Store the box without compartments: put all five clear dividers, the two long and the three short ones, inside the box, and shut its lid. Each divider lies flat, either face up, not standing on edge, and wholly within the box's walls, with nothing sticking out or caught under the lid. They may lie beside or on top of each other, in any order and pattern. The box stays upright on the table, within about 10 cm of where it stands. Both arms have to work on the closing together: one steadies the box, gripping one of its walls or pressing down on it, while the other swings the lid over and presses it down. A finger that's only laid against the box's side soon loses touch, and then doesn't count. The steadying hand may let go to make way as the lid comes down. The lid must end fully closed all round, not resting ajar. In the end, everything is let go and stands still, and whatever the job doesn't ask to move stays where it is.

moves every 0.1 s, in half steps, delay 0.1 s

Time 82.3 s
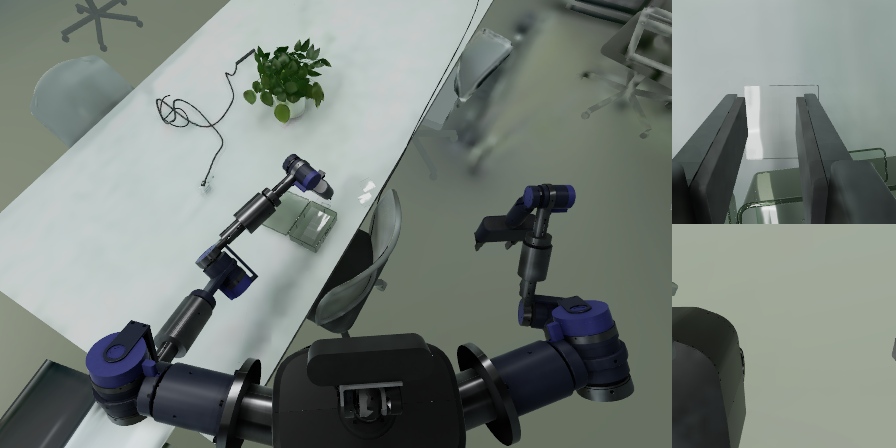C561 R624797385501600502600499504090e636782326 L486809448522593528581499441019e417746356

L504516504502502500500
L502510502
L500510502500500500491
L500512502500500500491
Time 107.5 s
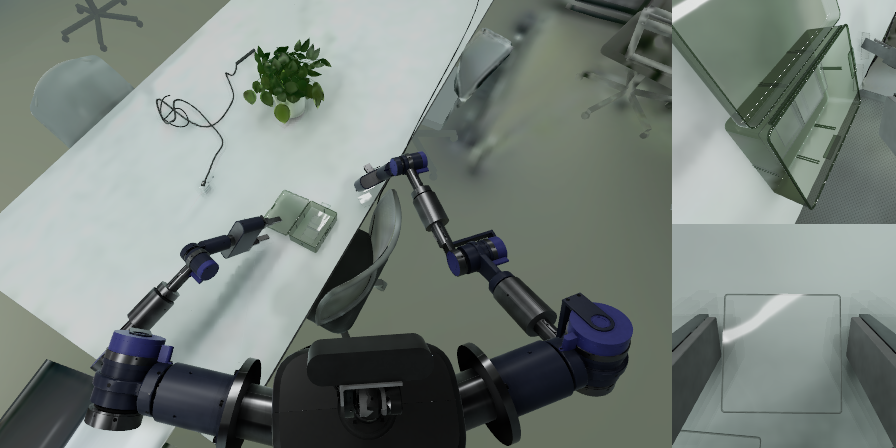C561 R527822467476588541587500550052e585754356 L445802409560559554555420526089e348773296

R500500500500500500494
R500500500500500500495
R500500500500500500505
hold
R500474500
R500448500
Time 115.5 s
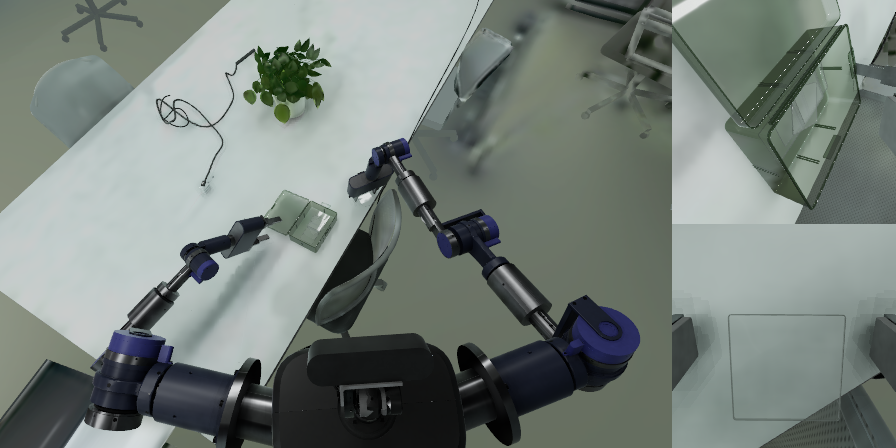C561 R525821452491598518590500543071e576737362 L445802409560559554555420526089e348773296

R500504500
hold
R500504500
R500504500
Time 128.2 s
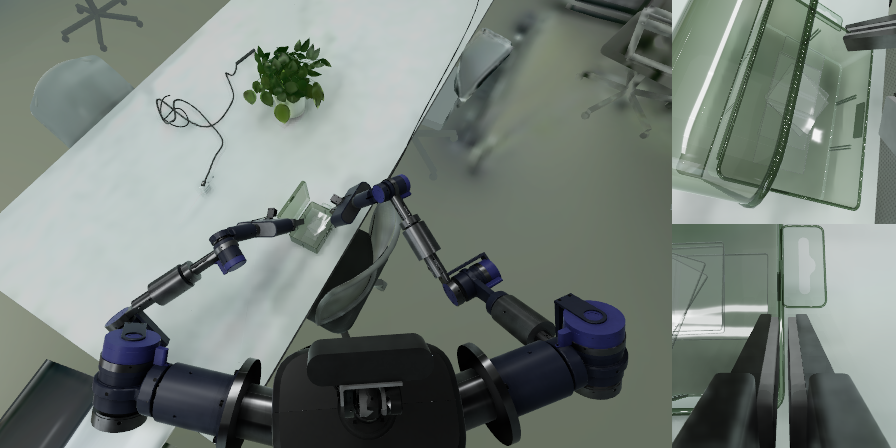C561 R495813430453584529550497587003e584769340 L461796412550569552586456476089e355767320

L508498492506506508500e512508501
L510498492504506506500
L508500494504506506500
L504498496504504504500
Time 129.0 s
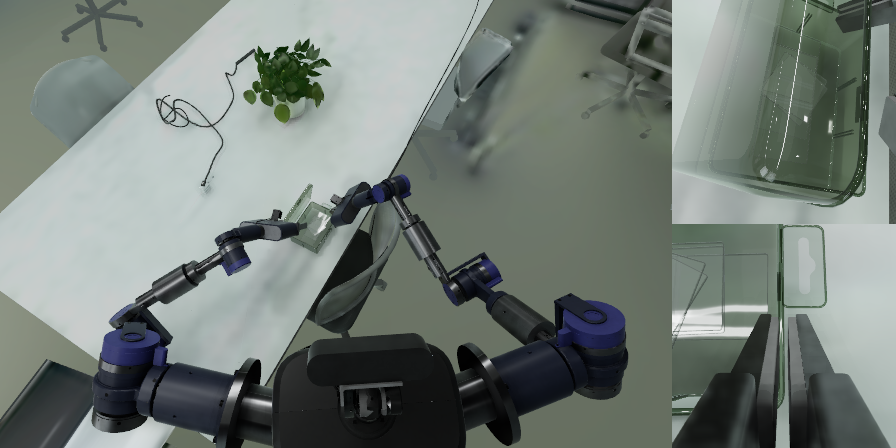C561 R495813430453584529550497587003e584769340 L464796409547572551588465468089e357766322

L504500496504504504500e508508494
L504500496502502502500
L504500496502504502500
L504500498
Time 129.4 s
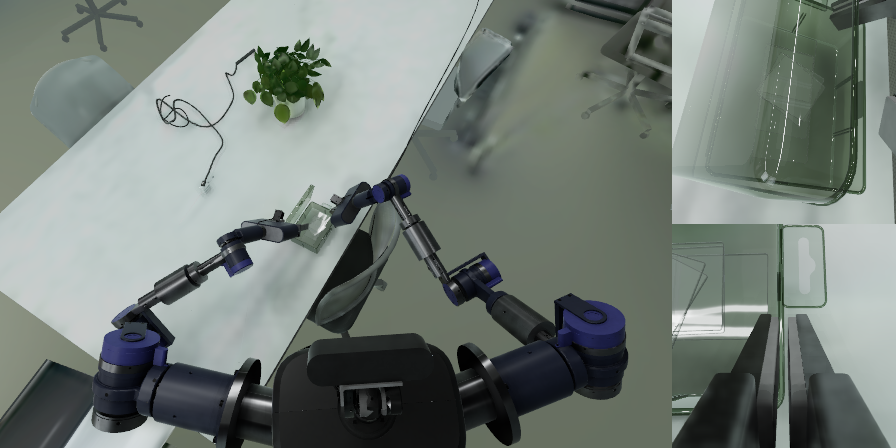C561 R495813430453584529550497587003e584769340 L465796409547572552588468464089e359767322

L504502498502502504500
L504502496504504504500
L502502496
L502502496502504502500e508510494
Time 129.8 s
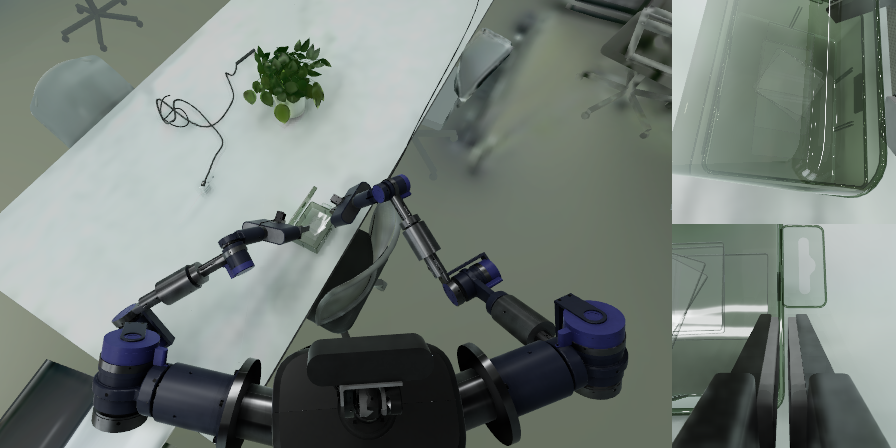C561 R495813430453584529550497587003e584769340 L465796408547572552588471462089e359767322

L502500498504504504500e510510494
L504500498
L504502496502504502500
L504502496502504504500
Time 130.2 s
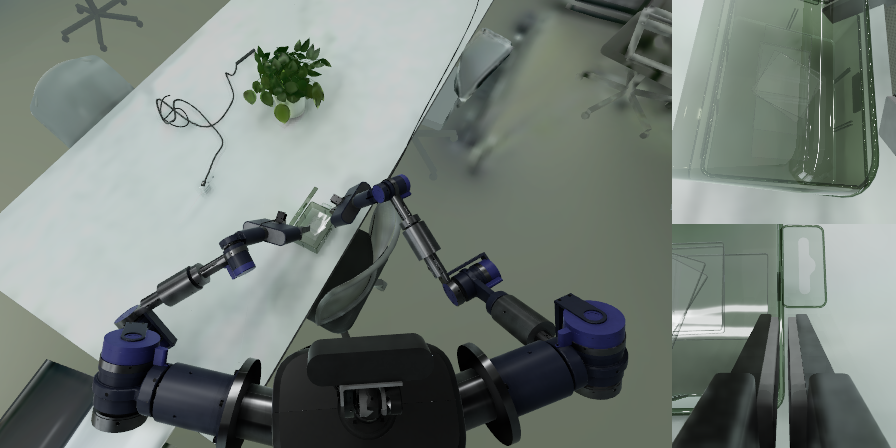C561 R495813430453584529550497587003e584769340 L466796408546571552587474459089e360768322

hold
hold
hold
hold
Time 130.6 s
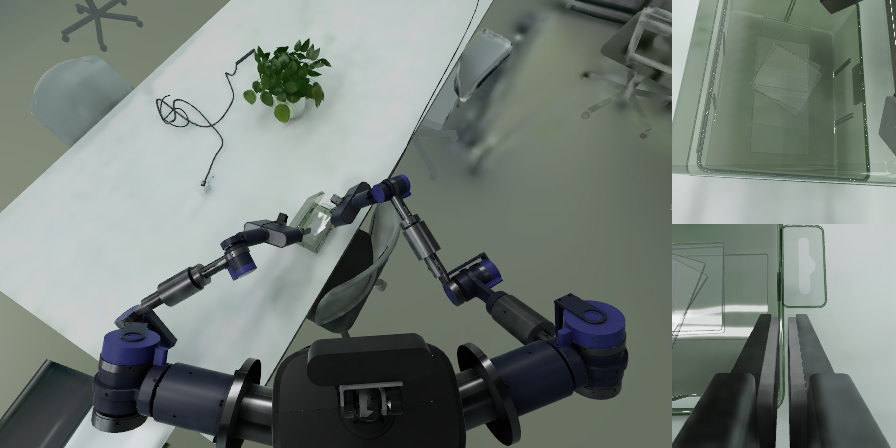C561 R495813430453584529550497587003e584769340 L466797407546572552587475458089e360768322

hold
hold
R502500500500500500517
R500500500500500500517
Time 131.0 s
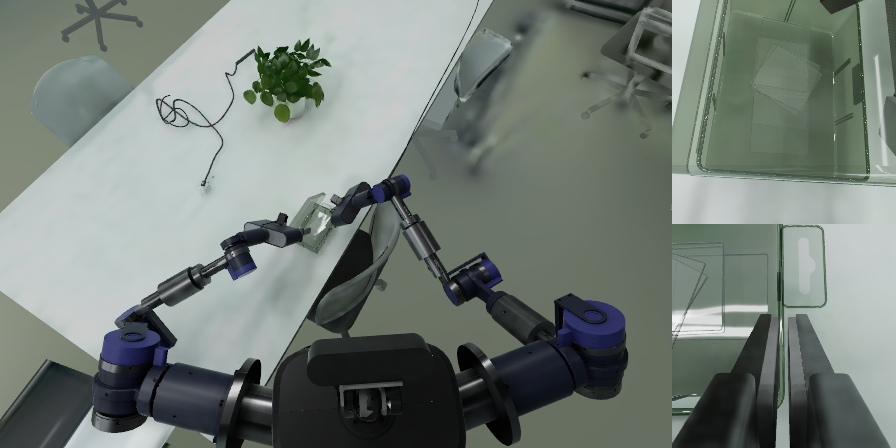C561 R495813430453584529550497587008e584769340 L466797407546572552587475458089e360768322

R500500500500500500506
hold
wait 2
R506472496
R512442491
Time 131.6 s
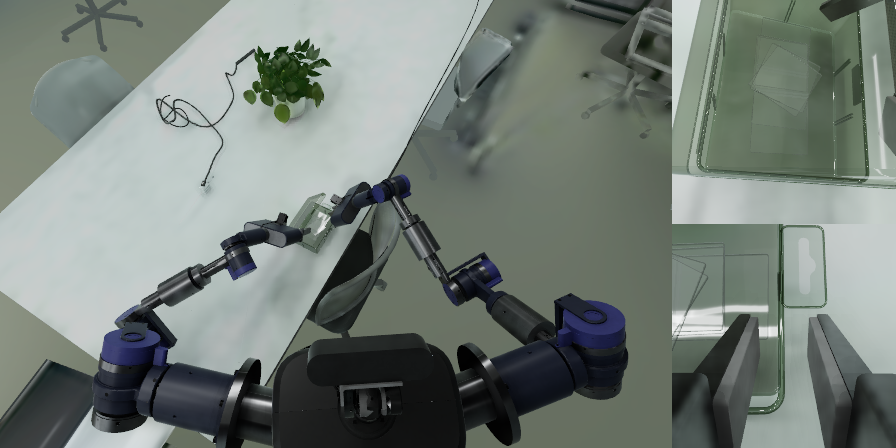C561 R495812430453584529550498587020e584768341 L466797407546572552587475458089e360768322

R536438508500500500512
R559446527500500500512
R562452535500500500516
R556456537500500500513
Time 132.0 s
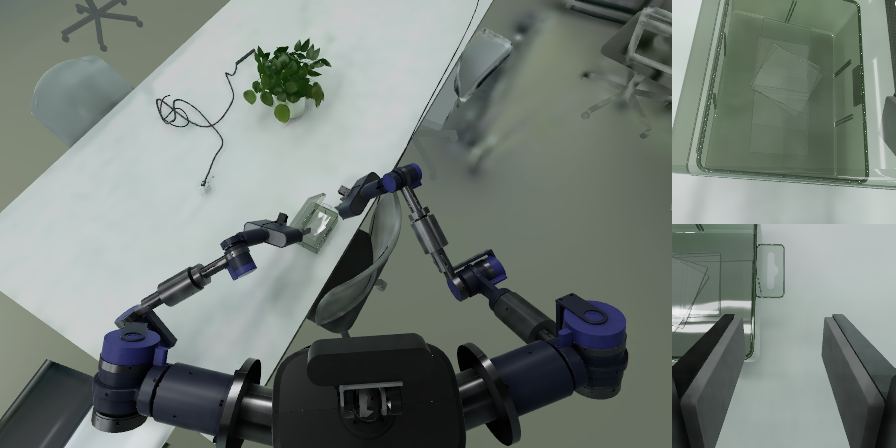C561 R503800432453584528550498587037e587767344 L466797407546572552587475458089e360768322

R538468532502500500512
R523478523502502500509
R511490511
R504496502
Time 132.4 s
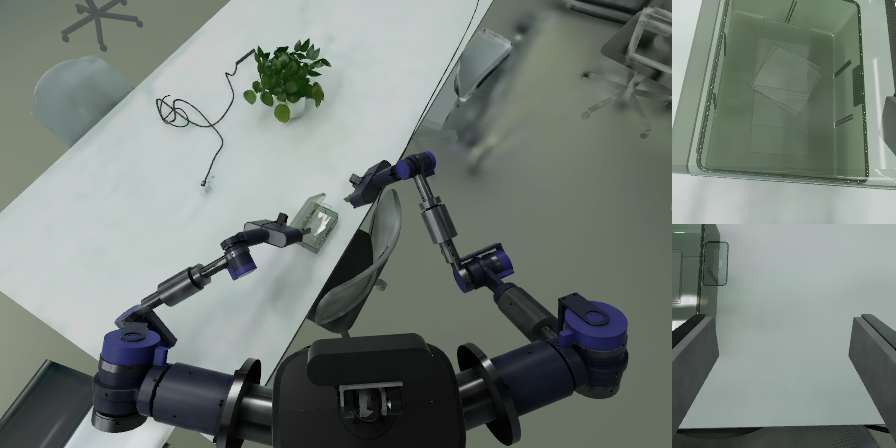C561 R511795438454584530550497586054e591765348 L466797407546572552587475457089e360768322

R500500500
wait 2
L506504492508510506500
L513506485513518515500
L513508483513522519500
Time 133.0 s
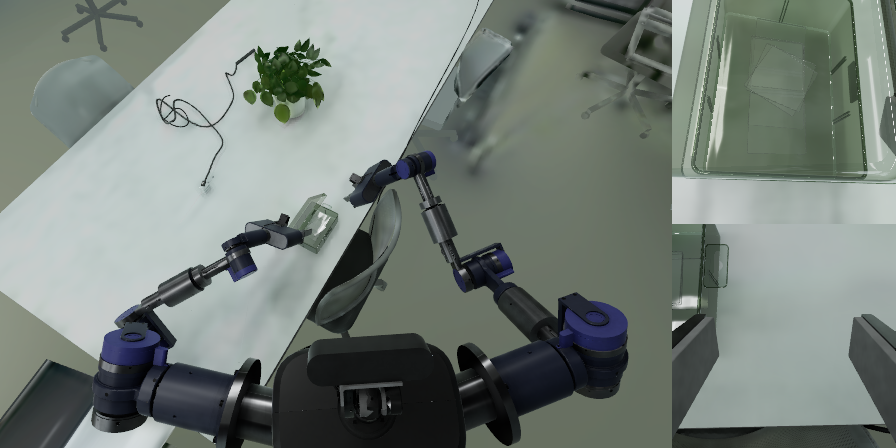C561 R511794438454583530550497586054e591765348 L468797406546572552586480452089e360768322

L513508485513526521500
L517504483511524521500
L519500483511522519500e513498515
L521496487504510510500e523506511
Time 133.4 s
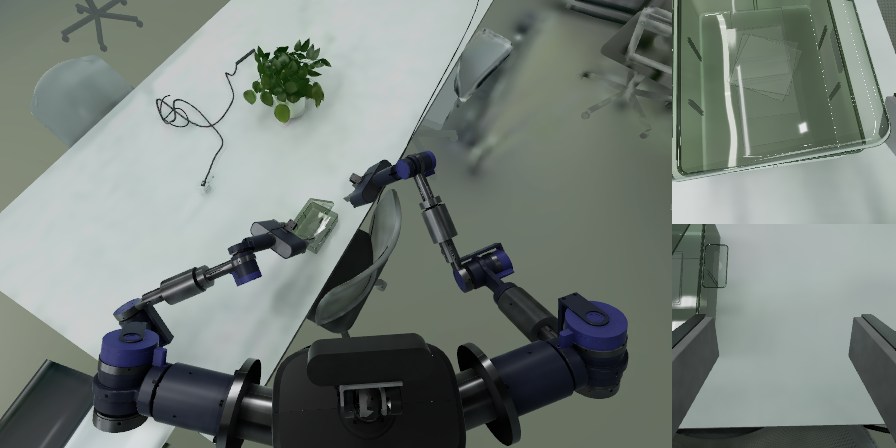C561 R511794438454583530550497586054e591765348 L471799402544574551577498436089e361765326

L521494489
L520492491496500502500
L518492493494498502500
L510494496
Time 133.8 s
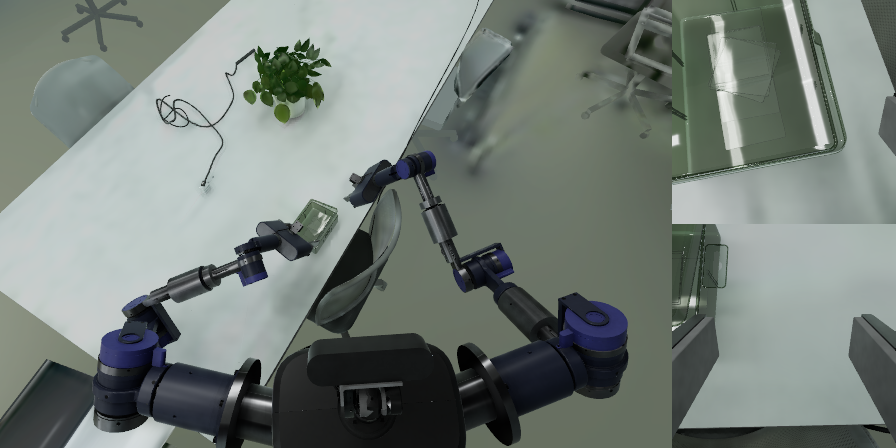C561 R511794438454583530550497586054e591765348 L475797400543576549576500435089e365766328

L510496498
L512494499498498502500e526512501
L514492499496498502500e530512503
L514494497496498500500
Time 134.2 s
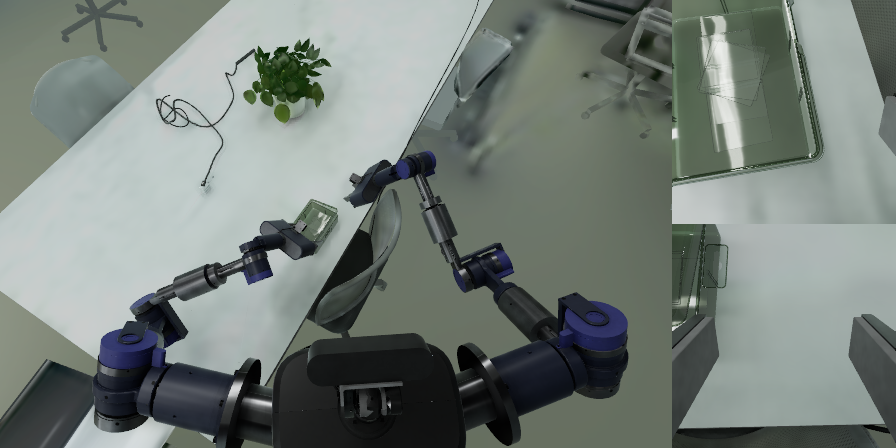C561 R511794438454583530550497586054e591765348 L478796399541577548576499435089e369767330

L510494498
L510494498498498500500
L508496498
L518488503494496500500
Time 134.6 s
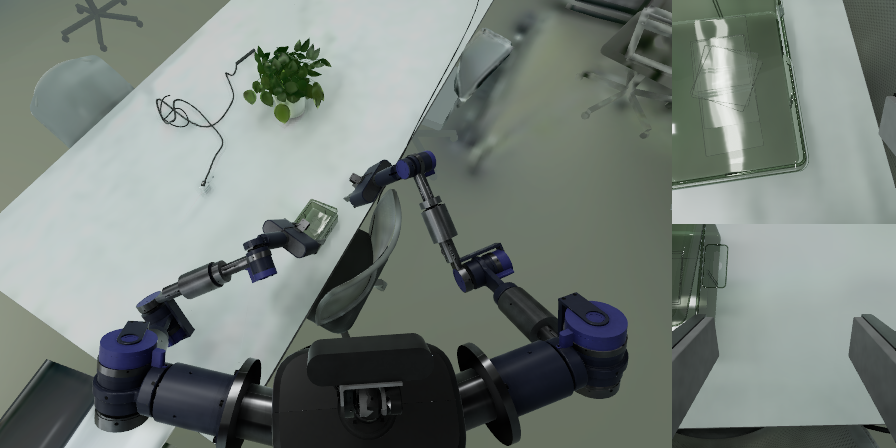C561 R511794438454583530550497586054e591765348 L480795399541578548577498437089e374767332

L528478509490494502500
L520484505494496502500e539500516
L506494502e516506499
hold
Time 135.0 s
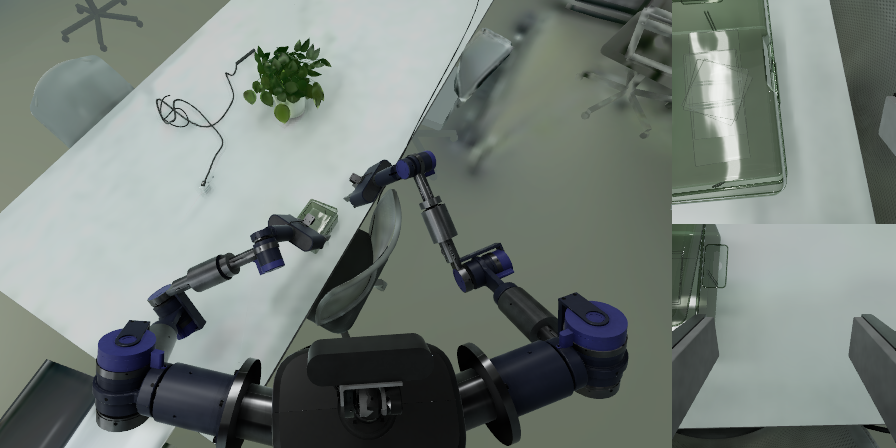C561 R511794438454583530550497586054e591765348 L484792400539580545579496439089e380767336

hold
hold
L508508496498504500500
L516516491
L518518491498504502500
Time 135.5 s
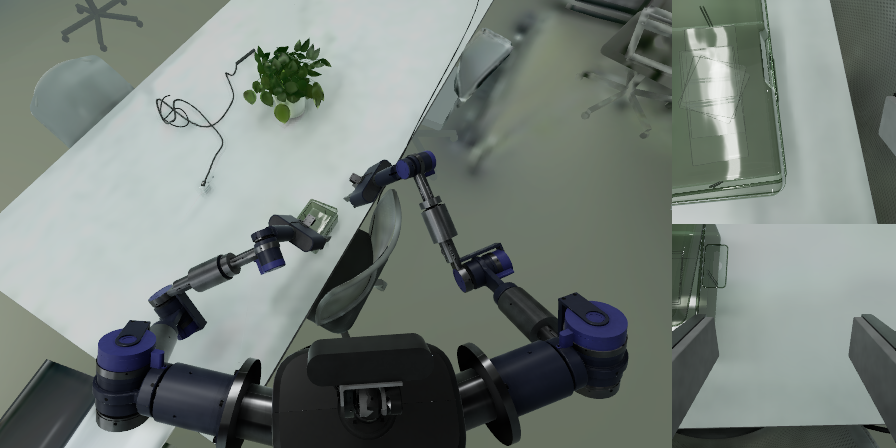C561 R511794438454583530550497586054e591765348 L484793400539581544579496438089e381767336

L516516493
L512518495
L512522495
L512524495
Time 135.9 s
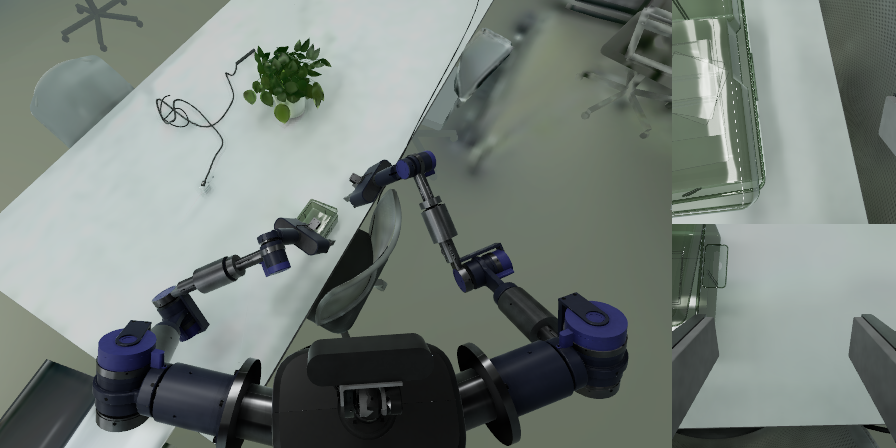C561 R511794438454583530550497586054e591765348 L488797398539582543578496437089e383768335

L512524495
L508526494e511516483
L506526494e509516482
L504518496
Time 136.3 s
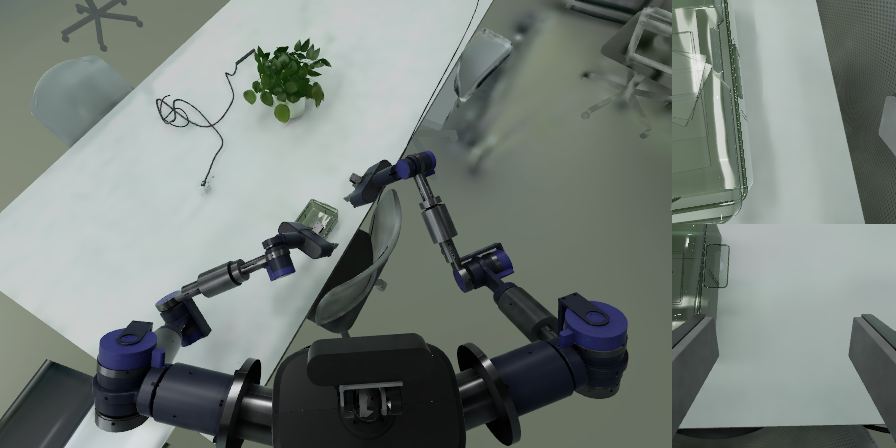C561 R511794438454583530550497586054e591765348 L490802398539581543578496437089e384771332

L502510498
L502510498
L502506498
hold
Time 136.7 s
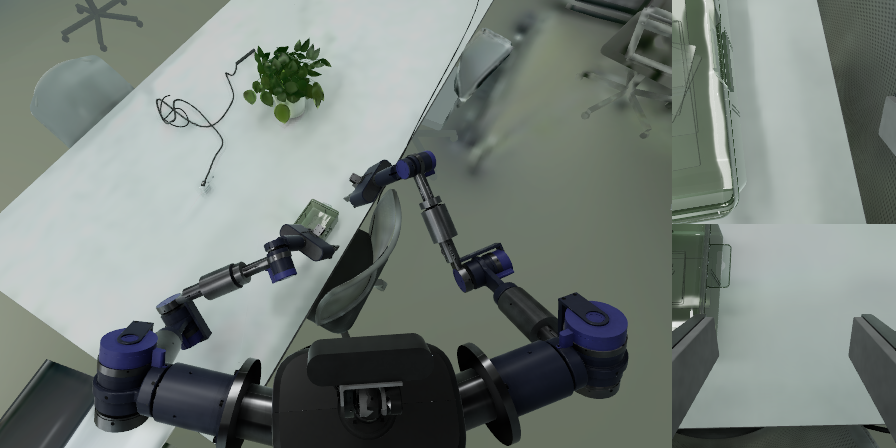C561 R511794438454583530550497586054e591765348 L490804398539581543578496437089e385771331

L500478500
L500452500
L470432509
L441420517
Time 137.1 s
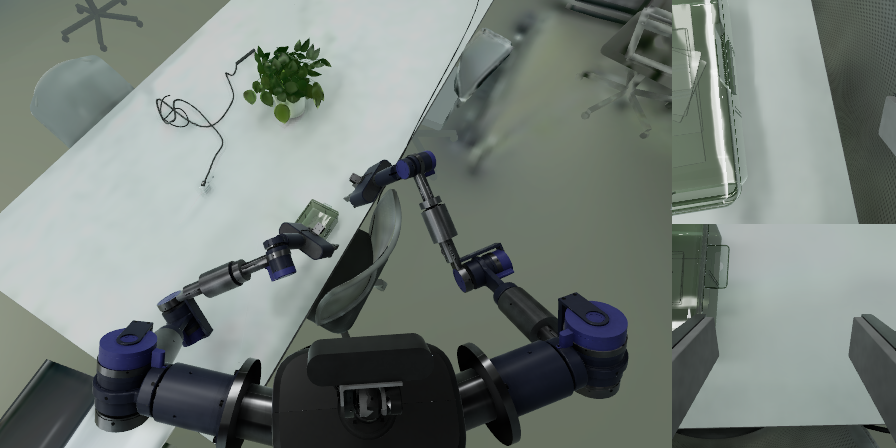C561 R511794438454583530550497586054e591765348 L489799397539582542577495437089e385770333

L429430521e465480512
L431440519e466484506
L447458513
L465470510
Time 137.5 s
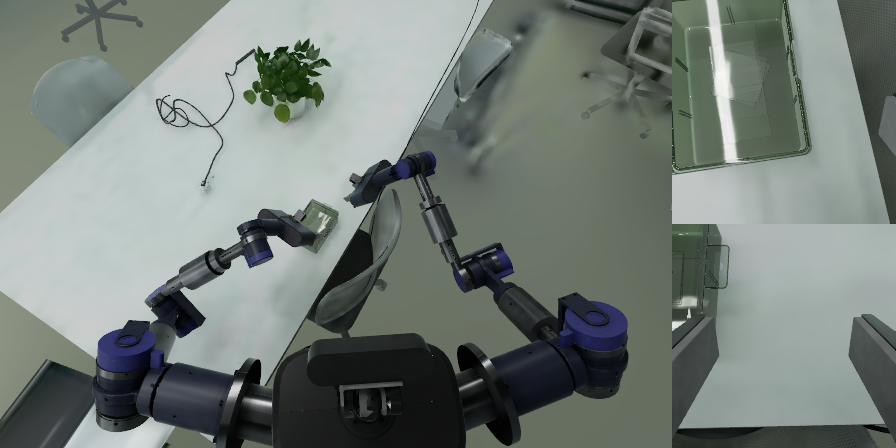C561 R511794438454583530550497586054e591765348 L476785401539582542578495437089e378766336

L484486505
L496496502
hold
hold
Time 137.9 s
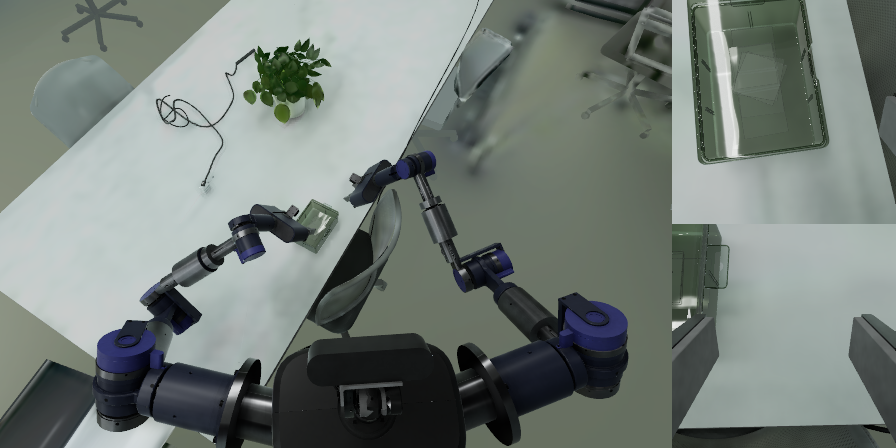C561 R511794438454583530550497586054e591765348 L472782402539582543578495437089e375764337

hold
hold
hold
hold
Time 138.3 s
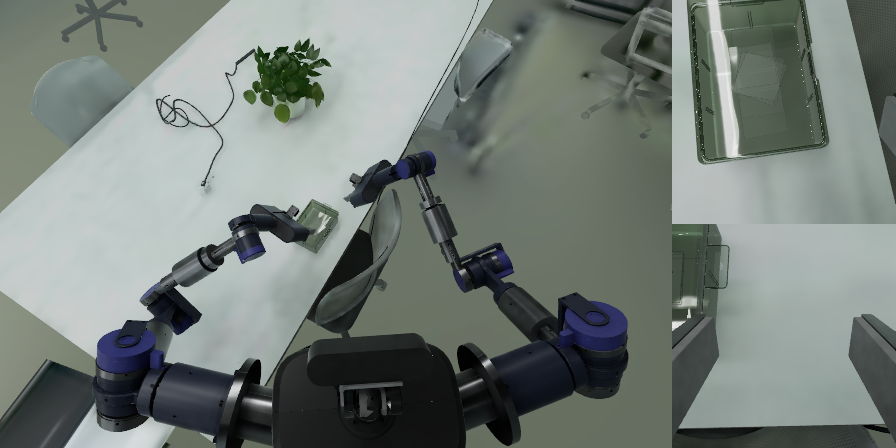C561 R511794438454583530550497586054e591765348 L472782402539582543578495437089e375764337

hold
hold
hold
hold
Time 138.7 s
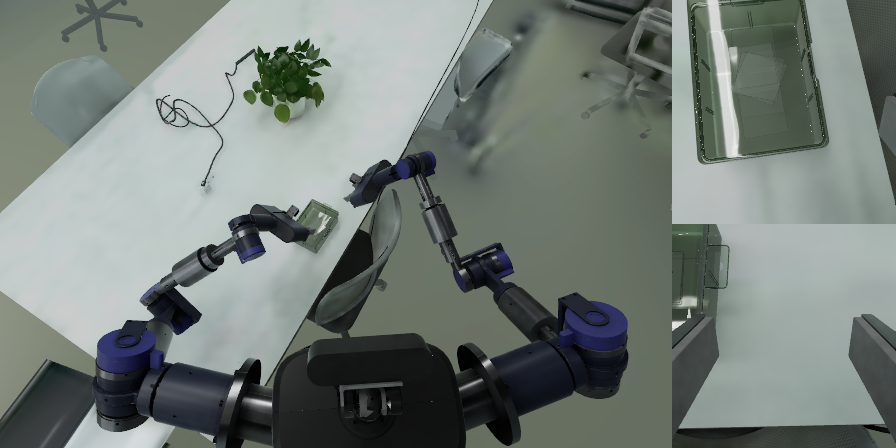C561 R511794438454583530550497586054e591765348 L472782402539582543578495437089e375764337

hold
hold
hold
hold
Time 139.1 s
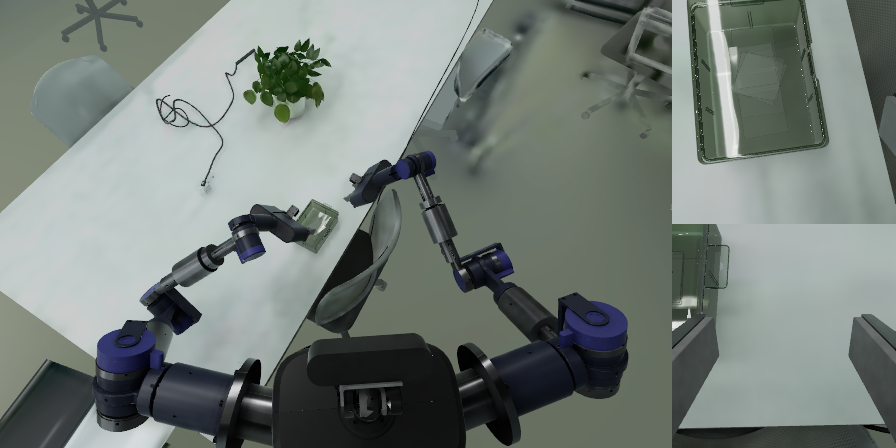C561 R511794438454583530550497586054e591765348 L472782402539582543578495437089e375764337

done
